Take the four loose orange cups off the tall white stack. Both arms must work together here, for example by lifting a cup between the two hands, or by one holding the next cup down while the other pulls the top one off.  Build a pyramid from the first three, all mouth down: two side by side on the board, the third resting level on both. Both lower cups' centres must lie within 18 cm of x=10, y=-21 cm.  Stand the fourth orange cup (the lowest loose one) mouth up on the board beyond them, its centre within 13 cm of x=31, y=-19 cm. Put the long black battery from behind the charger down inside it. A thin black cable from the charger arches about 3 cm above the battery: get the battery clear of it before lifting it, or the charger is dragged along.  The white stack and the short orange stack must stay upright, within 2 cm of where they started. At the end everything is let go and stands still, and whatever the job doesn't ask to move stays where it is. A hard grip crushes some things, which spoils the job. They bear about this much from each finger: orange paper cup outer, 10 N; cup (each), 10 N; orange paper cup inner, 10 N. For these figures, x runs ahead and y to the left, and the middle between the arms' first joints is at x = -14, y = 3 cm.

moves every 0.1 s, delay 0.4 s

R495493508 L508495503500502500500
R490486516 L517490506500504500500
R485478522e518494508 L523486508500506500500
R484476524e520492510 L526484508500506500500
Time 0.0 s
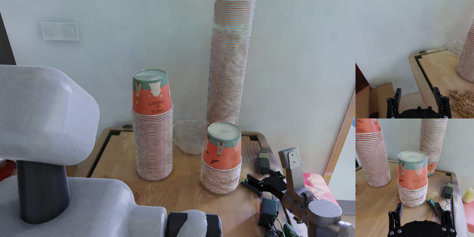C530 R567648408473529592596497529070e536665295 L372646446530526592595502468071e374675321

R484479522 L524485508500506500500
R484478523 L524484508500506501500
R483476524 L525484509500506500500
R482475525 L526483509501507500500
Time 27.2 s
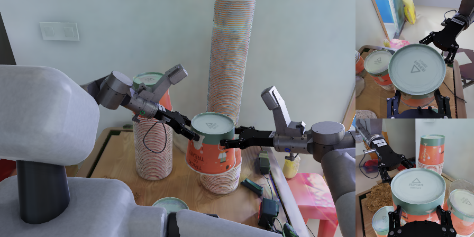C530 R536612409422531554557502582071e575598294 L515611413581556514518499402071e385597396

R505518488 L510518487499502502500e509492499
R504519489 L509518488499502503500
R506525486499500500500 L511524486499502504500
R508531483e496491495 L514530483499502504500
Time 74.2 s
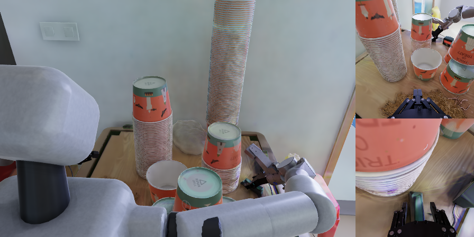C530 R578702454470575559577482562051e571617347 L436642423582541539543500410000e321615341

hold
hold
hold
R499500500500500500463
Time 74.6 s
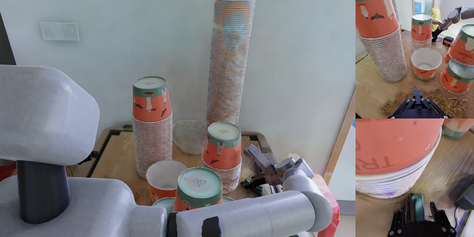C530 R577703455470575559577482562051e570618349 L436642423582541539543500410000e321615341

R499500500500500500463
R499500500500500500476
R500500500500500500485
R500500500500500500485
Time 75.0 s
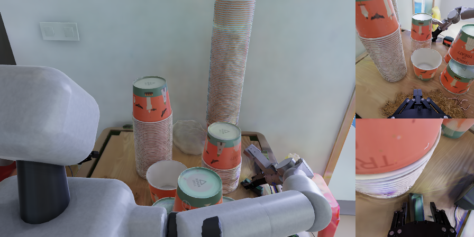C530 R578703455470575559577482561044e570618349 L436642423582541539543500410000e321615341

R500500500500500500485
R502499504499503501490
R503498509499507502490
R504497514498511503490
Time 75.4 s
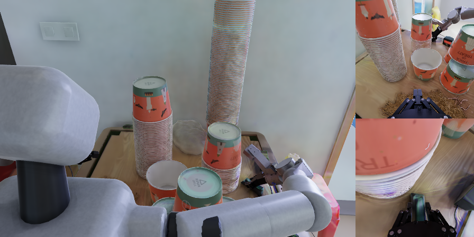C530 R577703456470575559577482561030e570618349 L436642423582541539543500410000e321615341

R504496517498514504490
R503493515498514505490
R502490512498513505490
R500478507500508503490
R497468503501503502490
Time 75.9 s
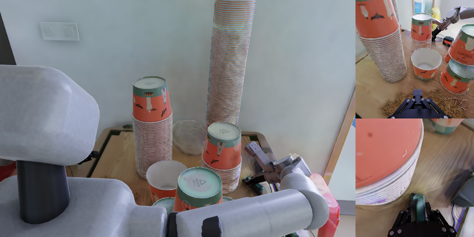C530 R579703459475576560585487552029e569618350 L436642423582541539543500410000e321615341

R500460499501501502490
R501458497
R499456492499499500490
R498455486497497500490
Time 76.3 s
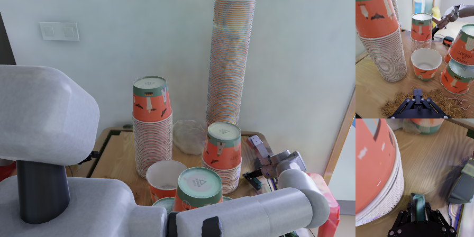C530 R579698462480576561592493539029e570617350 L436642423582541539543500410000e321615341

R497453480496495500490e508490480
R497455475495495499490e508491479
R496457472494495498490
R495459468493493497490
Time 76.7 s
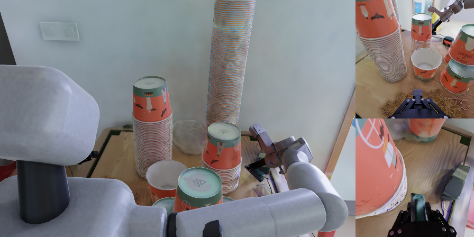C530 R578684458479578558592496540029e574611344 L436642423582541539543500410000e321615341

R496462471494494498490
R497466474494495498490
R499480487497497498490
R500491499
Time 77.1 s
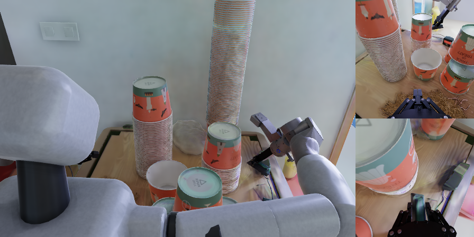C530 R577668446476585547588498548029e577606336 L436642423582541539543500410000e321615341

hold
hold
R501498501
R501498501
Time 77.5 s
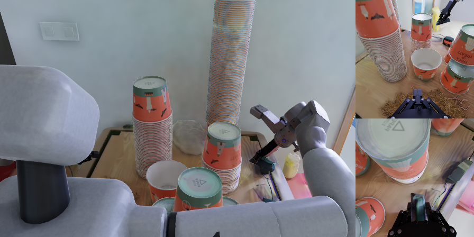C530 R575658437475588540585500553029e577604332 L436642423582541539543500410000e321615341

R501499500
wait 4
R487499498501497500490
R474497497501493500490
R465496495500490500490
R464496495500490500490
R467496496501492500490
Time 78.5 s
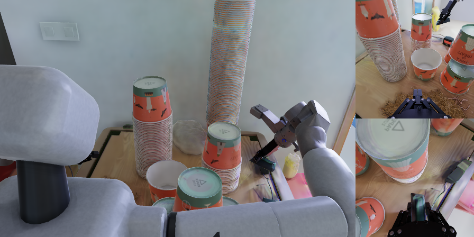C530 R575657437476588540585499553029e578604332 L436642423582541539543500410000e321615341

R467496496501492500490
R465496495501491500490
R465496496500491500490
R465496497500491500490
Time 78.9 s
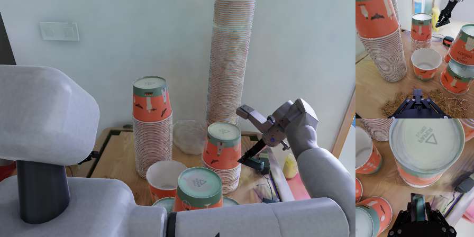C530 R562656436471588537577499563029e578603331 L436642423582541539543500410000e321615341

R462497498501490500490
R464497498501491500490
R464498499501492499490
R462499500500491500490
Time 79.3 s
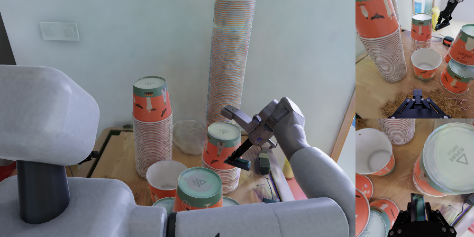C530 R549655434467588534569498572029e578603332 L436642423582541539543500410000e321615341

R464499499500491500490
R465500500500492500490
R462500501500492500490
R465500501500492500490
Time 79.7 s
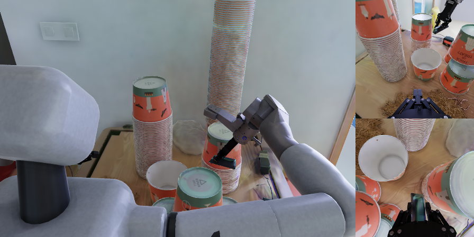C530 R535654433464588531561497580029e577603335 L436642423582541539543500410000e321615341

R466500501501492500490
R464501502501492500490
R467501501500492500490
R467503501500492500490e491506519
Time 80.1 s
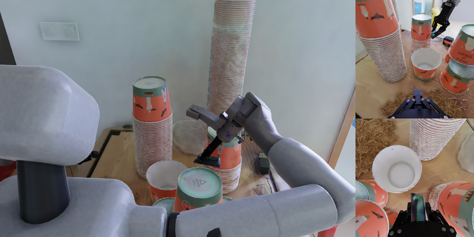C530 R521654433461588527551496586029e575603341 L436642423582541539543500410000e321615341

R464505502500492500490e490507521
R469505501500493501490
R472510501500493500490
R470514503500493500490
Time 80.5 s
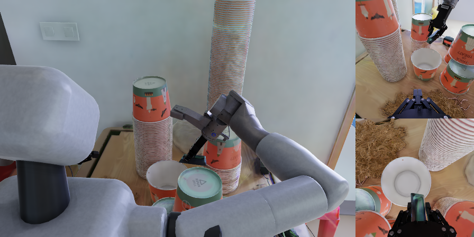C530 R508654434459588524542495591029e572603348 L436642423582541539543500410000e321615341

R475513501499494500490
R482520500499494499490
R483529501500493499490
R487523498499495500490
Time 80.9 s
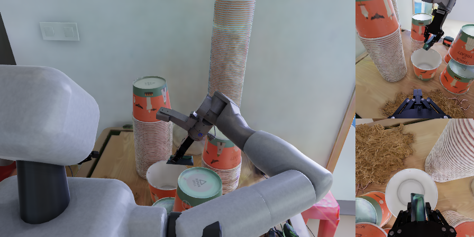C530 R496657435457588520533494594029e569605355 L436642423582541539543500410000e321615341

R494524498499497500490
R498530500500497499490
R498537497499497499490
R498535497499497499490
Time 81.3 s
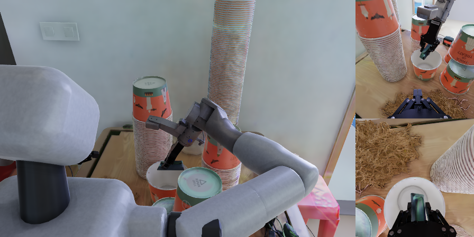C530 R489665436456588516524494597029e565607360 L436642423582541539543500410000e321615341

R499533498499497499490
R498532498499497499490e495517502
R499530498500498499490e495517501
R497526497500498500490
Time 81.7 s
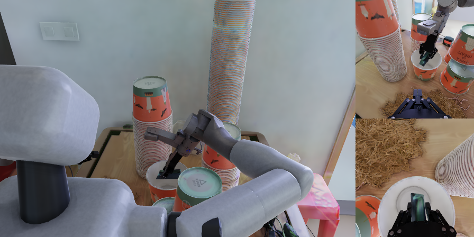C530 R488674436456588515520493598029e564610361 L436642423582541539543500410000e321615341

R498517498
R498514499500499499490
R498514499
R498514498501499499490
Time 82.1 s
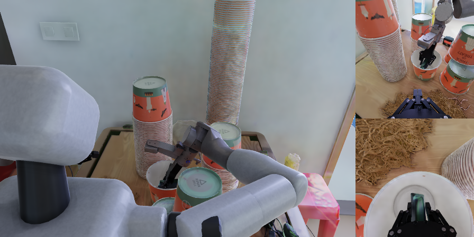C530 R488688436457589514516493598029e563616362 L436642423582541539543500410000e321615341

R499511499
R498508498
R498507499500499499490
R499508499
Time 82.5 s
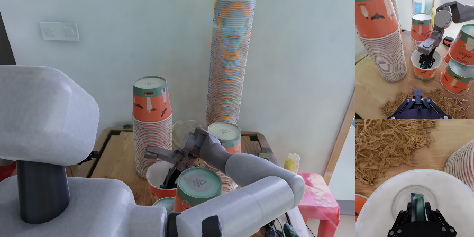C530 R488694436458590514515491598029e562618362 L436642423582541539543500410000e321615341

R498507499
R499507499501500499490
R499507500
R498505498
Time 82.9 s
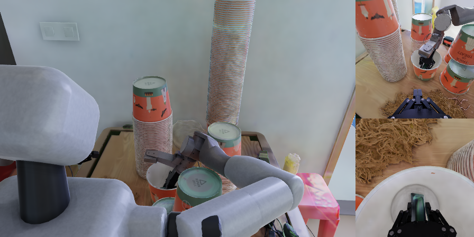C530 R488697435459590515514490599029e562619362 L436642423582541539543500410000e321615341

R498503498
R498501499
R498501499
R498501499
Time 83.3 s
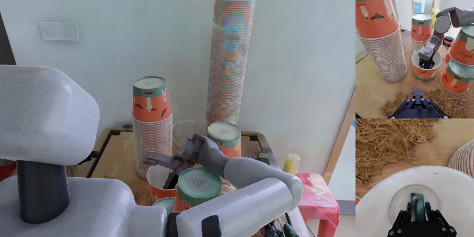C530 R488699435460590516514489598029e561620362 L436642423582541539543500410000e321615341

hold
hold
R499500500500500500514
R500500500500500500509
R500500500500500500506
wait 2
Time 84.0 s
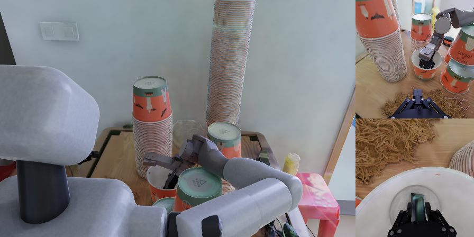C530 R488699435460590516514489598030e561620362 L436642423582541539543500410000e321615341

hold
R501492499
R503485499
R505475501
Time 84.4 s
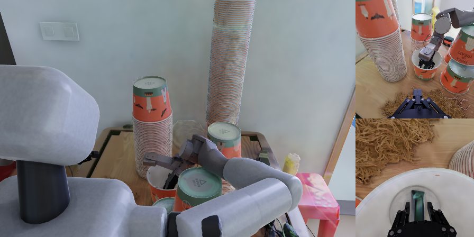C530 R488699435460590516514489598038e561620362 L436642423582541539543500410000e321615341

R507469501
R508463501
R509460501
R509457502
R510455502e506490493
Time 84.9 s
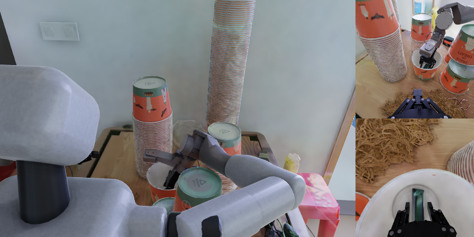C530 R488695434460590515514490599038e562618362 L436642423582541539543500410000e321615341

R513453501501500503500e508490490
R514453501502500505500
R520455500502500507500
R523456499502500509500
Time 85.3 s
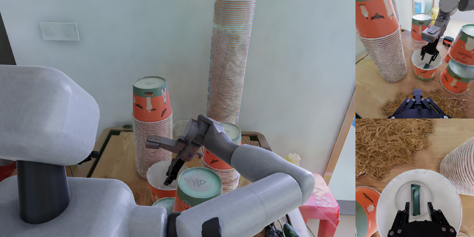C530 R492677434460590514513490599038e566612359 L436642423582541539543500410000e321615341

R525463500502501509500
R522469500502501509500
R513483500501501505500
R507494502
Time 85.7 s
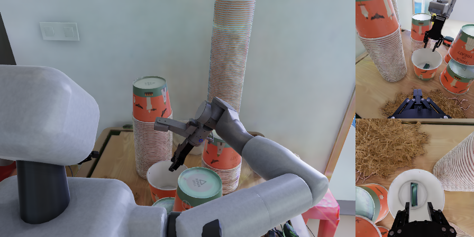C530 R496661433454587514512490599038e569608355 L436642423582541539543500410000e321615341

hold
hold
hold
hold
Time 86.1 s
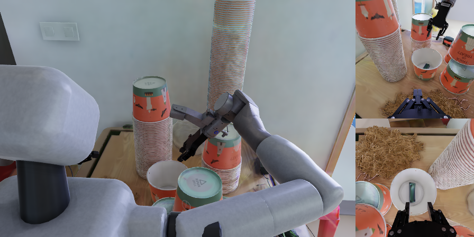C530 R504650432444582516514490598038e572607348 L436642423582541539543500410000e321615341

hold
hold
hold
hold
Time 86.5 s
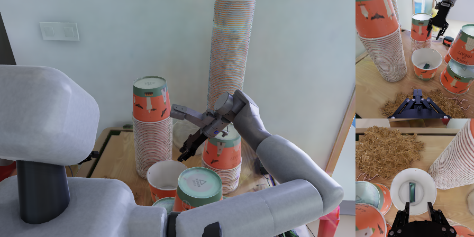C530 R504650432444582516514490598038e572607348 L436642423582541539543500410000e321615341

hold
hold
hold
hold
